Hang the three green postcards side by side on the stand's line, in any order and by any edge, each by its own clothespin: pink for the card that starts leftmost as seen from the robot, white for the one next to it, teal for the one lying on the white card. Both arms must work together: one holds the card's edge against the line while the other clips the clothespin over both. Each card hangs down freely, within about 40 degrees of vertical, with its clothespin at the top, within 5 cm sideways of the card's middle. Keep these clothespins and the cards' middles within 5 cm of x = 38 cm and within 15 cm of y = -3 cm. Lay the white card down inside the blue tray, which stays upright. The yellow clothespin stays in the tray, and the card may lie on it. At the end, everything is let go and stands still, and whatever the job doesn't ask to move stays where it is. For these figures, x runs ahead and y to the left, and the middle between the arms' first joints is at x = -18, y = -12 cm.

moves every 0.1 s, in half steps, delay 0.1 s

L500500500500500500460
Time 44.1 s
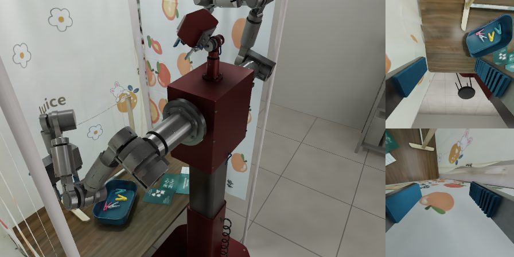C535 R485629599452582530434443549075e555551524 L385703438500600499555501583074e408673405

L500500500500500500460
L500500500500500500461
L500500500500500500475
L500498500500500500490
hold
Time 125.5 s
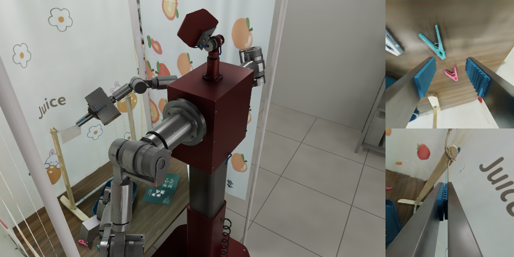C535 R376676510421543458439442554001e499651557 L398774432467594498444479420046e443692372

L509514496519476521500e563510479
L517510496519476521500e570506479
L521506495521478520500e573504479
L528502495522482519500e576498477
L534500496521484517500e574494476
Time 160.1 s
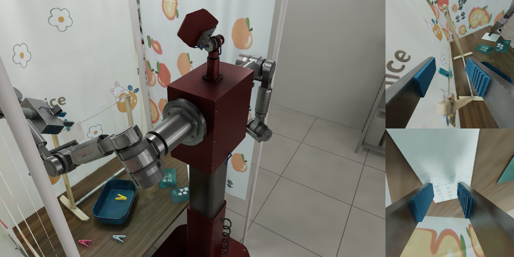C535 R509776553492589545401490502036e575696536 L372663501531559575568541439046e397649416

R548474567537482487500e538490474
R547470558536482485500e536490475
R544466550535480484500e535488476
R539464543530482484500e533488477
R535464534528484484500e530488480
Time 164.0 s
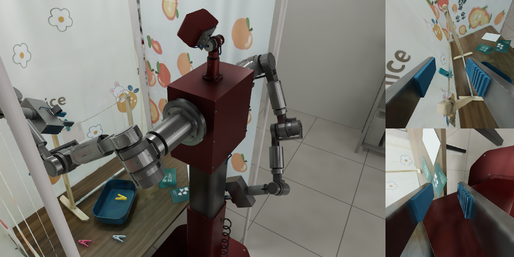C535 R528769495432559543550581469036e591684510 L372663501531559575568541439046e397649416

R444542536e454532529
R448538538e459528528
R464524529e473518521
R485510513e491508511
R497502502
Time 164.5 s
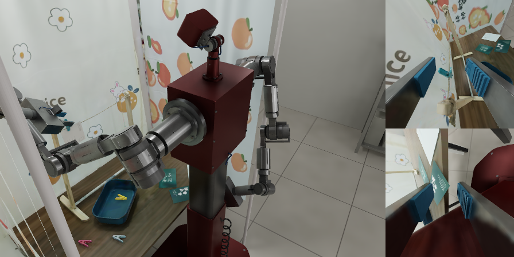C535 R517776503432559544550581469036e582689515 L372663501531559575568541439046e397649416

hold
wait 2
R491508504
R482514510
R478516510
R478516510
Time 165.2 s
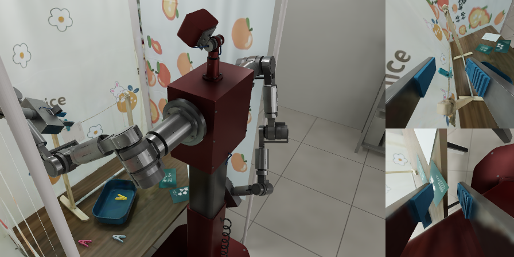C535 R515779504432559543550581469036e580689514 L372663501531559575568541439046e397649416

R478516510
R487510506
R487510506
R482514510
R480516509
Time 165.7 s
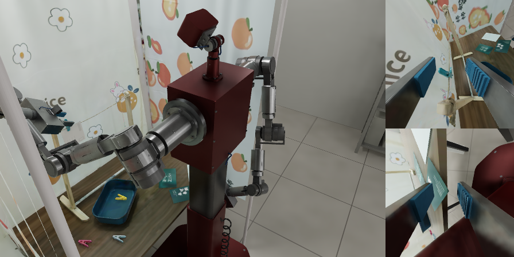C535 R511783506432559543550581469036e576689512 L372663501531559575568541439046e397649416

R480516509
R477516509
R485510506
R494500499500502500477e495502503
R500500500500502500477e501506512
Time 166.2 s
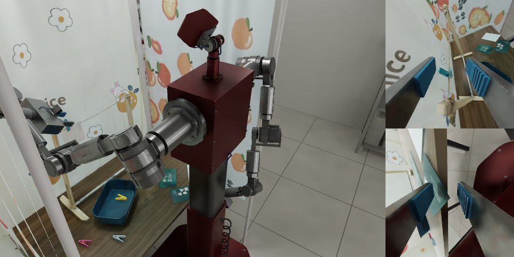C535 R507785508432559544549581468023e571688509 L372663501531559575568541439046e397649416

R501500502500500500490
hold
hold
hold
hold
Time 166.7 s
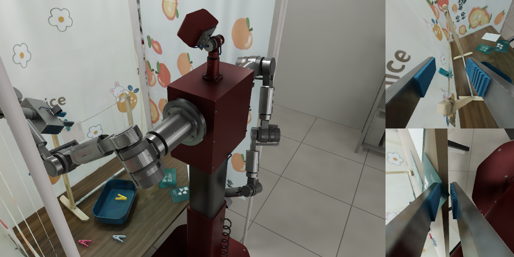C535 R507785508432559544549581468015e571689511 L372663501531559575568541439046e397649416

R499496498
R500490500
R499478503500500500494
R498468504500500500494e529516546
R496458508500500500494e533512545
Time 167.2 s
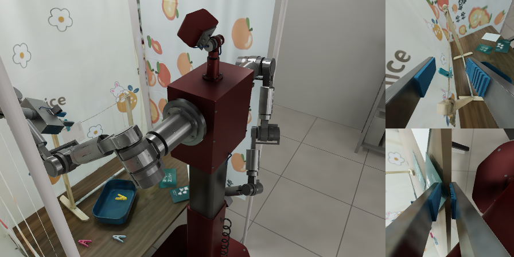C535 R506781508432559544550581468012e574692518 L372663501531559575568541439046e397649416

R496452508
R488444511
R483438514
R481434518500500500493
R479430519500500500494
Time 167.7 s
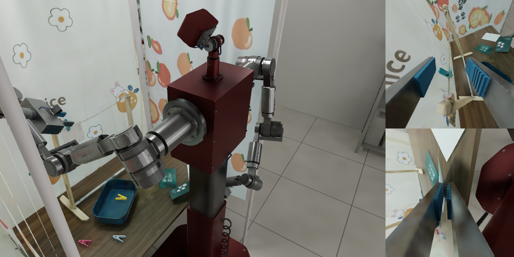C535 R503765510432559543550581468003e580694527 L372663501531559575568541439046e397649416

R489460512
R498490504
hold
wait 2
R486496505499498503499e508498502
R455484516500492510499e525494505
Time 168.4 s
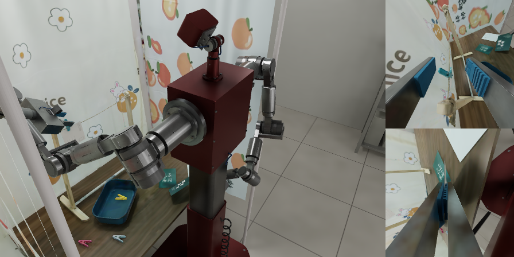C535 R500760511431559543549581468001e583694531 L372663501531559575568541439046e397649416

R438472530503486512499e538492506
R453476530507486510499e533492506
R481490515503494505499e517496503
R497498502
hold
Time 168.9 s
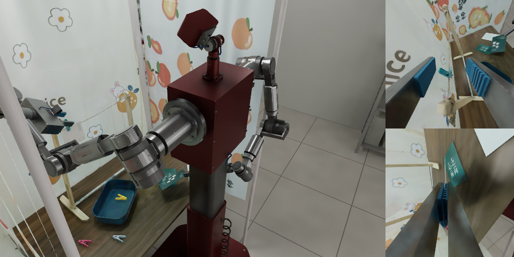C535 R490756517424553539546585474001e587693532 L372663501531559575568541439046e397649416

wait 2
R497500507497502499499e499500503
R491502523491512501499e493502505
R484504545483524504499e485506503
R476504565476536507499e477508506
R469504579468546510499e470510509
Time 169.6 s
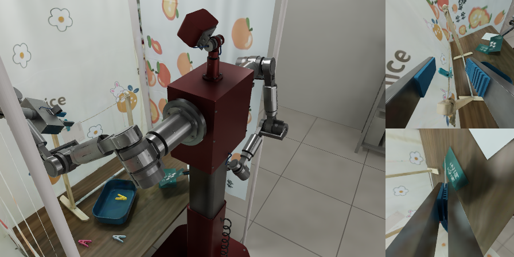C535 R488757525430556544539582458001e585694533 L372663501531559575568541439046e397649416

R468504587461556514499e463510510
R466504589454562517499e459510511
R464502585447568522499e456510513
R464498578442572525499e450510515
R459494564439574527499e448508516
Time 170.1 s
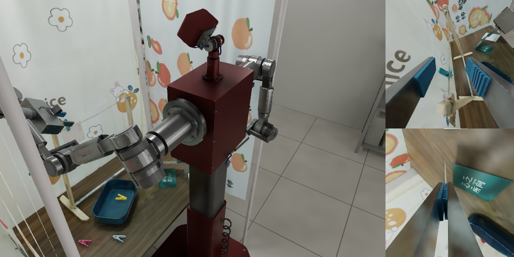C535 R479758547449568552486554417001e574696536 L372663501531559575568541439046e397649416

R454490550433576529499e444506517
R448482531429574531499e444504517
R441472513428572532499e442500515
R433460495427570531499e442498515
R429446481425566532499e442496515
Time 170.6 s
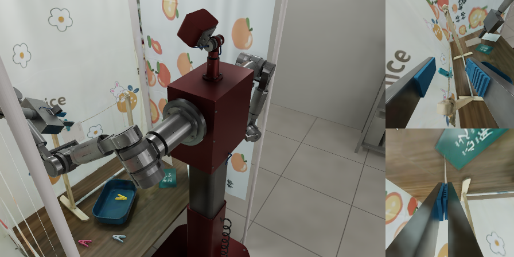C535 R465753554459585532424487437001e560697540 L372663501531559575568541439046e397649416

R425434469427558531499e447494514
R425422461426552526499e449492513
R426410456429544524499e450490512
R432404454433536522499e455490512
R442402455439530520499e461490510
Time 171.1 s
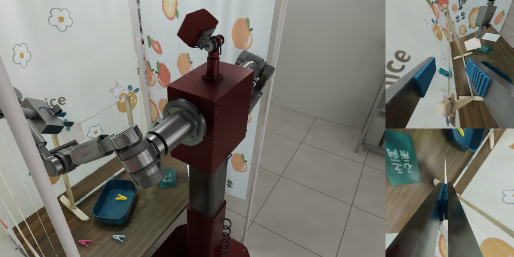C535 R446732544445584496416445502001e546695544 L372663501531559575568541439046e397649416

R452404458446524517499e466490506
R461414464453516513499e470490506
R471426471462510509499e473490506
R481444479474508508499e481494504
R489468488486504505499e491496501
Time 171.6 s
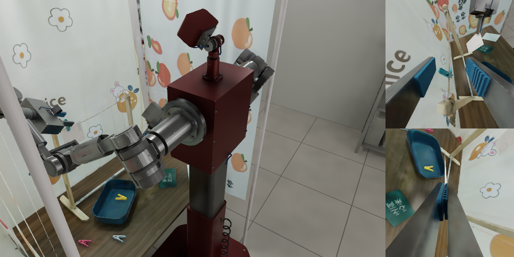C535 R437711535435571475425444536001e539693545 L372663501531559575568541439046e397649416

R497488495e496498501
R499496498
hold
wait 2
R488494496e491496504
R455478487496500501499e462484516
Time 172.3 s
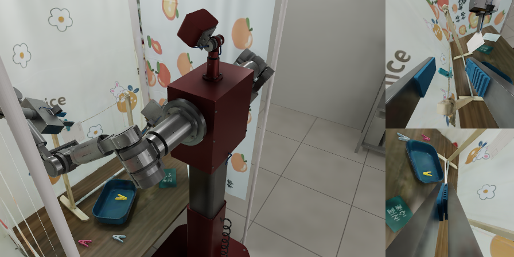C535 R436709535434570473426445538001e535690547 L372663501531559575568541439046e397649416

R418456479492500503499e432464527
R391434475491502504499e408444536
R381420475489504502499e399424540
R380410480489508502499e398408538
R390406491491510501499e408400531
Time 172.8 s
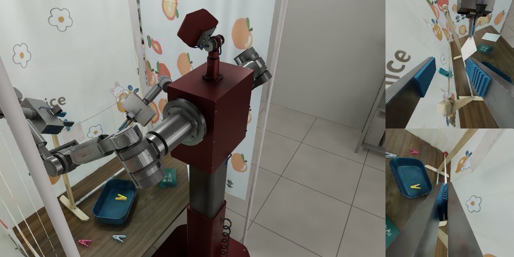C535 R408693529432567469428448547001e516677554 L372663501531559575568541439046e397649416

R408410497494512502499e425404522
R432424503496512501499e447420514
R461452503498508501499e470450506
R484480501e489480502
R497496499
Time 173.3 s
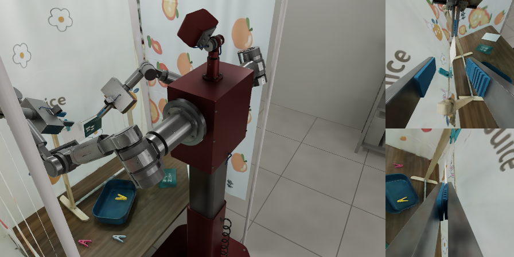C535 R393677529429565473433449554001e503659558 L372663501531559575568541439046e397649416

hold
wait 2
R495494503e497492502
R486486512e490480507
R485484513e490478507
R492490506e495488503
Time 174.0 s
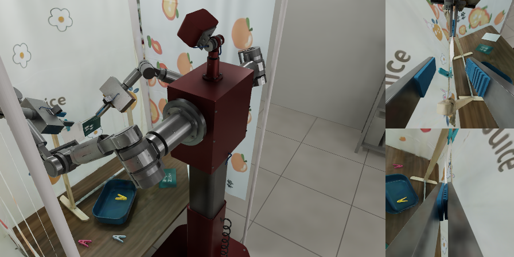C535 R391676530429565473433450554001e502657559 L372663501531559575568541439046e397649416

R498496501
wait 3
R502500503e501502502
R506500508e502504499
R507500510e502506499
R505500507e501502497
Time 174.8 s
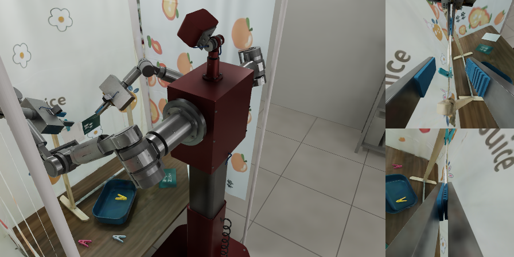C535 R392675531429565472432450554001e501656559 L372663501531559575568541439046e397649416

hold
hold
hold
hold
L503502498498502501500e502502503
L511508488493504507500e510510515
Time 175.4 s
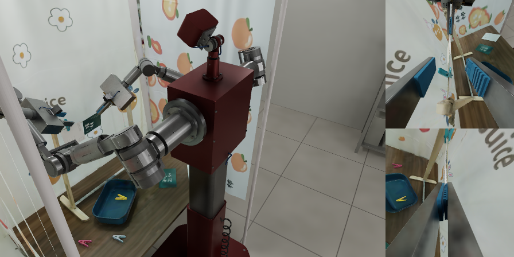C535 R392675532429565472433450554001e501657559 L372663500530560574568541439046e398650418

L516514474487502516500e519524528
L516516463483498521500e528532537
L509520450482492520500e534534542
L504522442482486517500e537532543
L504522439485482510500e536528538
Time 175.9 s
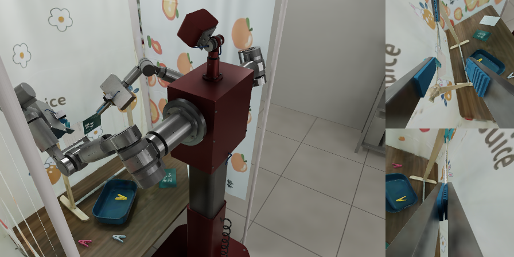C535 R392675532429565472433450554001e501657559 L374667489516574565563543436046e403655425

L506518445488482503500e529522529
L505512465493486500500e518512516
L501506487497494499500e507506507
hold
hold
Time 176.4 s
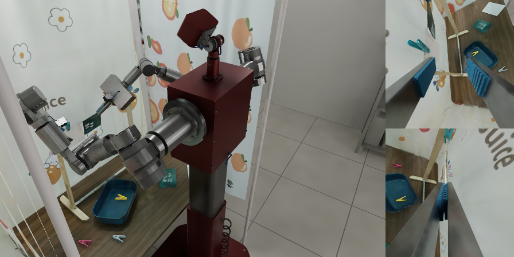C535 R392675532429565472433450554001e501657559 L375670481509578562568541439046e409660429

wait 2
L497508499498498501500e502504499
L487528495494494502500e505516494
L472560488488488503500e510530483
L461592478483484507500e516546474
L454620464478480510500e525558466
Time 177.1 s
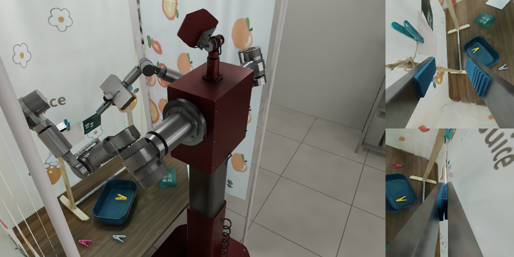C535 R392675532429565472433450554001e501657559 L370682479502582556572538442046e411666426

L447642447471480515500e534566457
L447656430466484521500e540568449
L452662412459488525500e549572440
L461664396455496530500e557570434
L471656389453506534500e567566428
